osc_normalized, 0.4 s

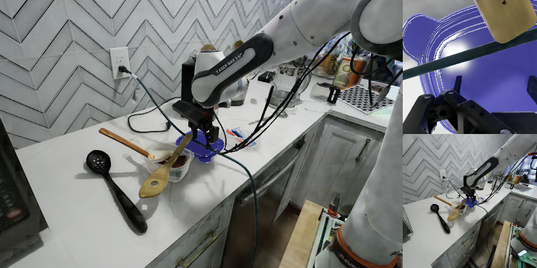R 552 -88 13, 1 1 -100, 97 -24 1, 80. Camera 162 513 496, 47 -71 -52, -81 -58 7

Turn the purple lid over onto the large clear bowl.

[-0.318, 0.053, 0.000, 0.000, 0.000, 0.000, -0.82]
